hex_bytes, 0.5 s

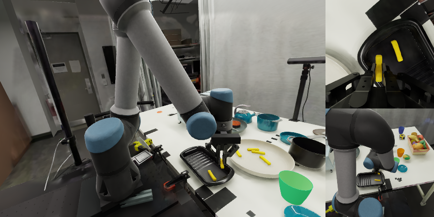R 195 411 467, -1 100 -1, -98 -1 22, 10. Camera 478, -4 30 95, 99 14 0

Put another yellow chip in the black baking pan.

83987B90D800800800FFF
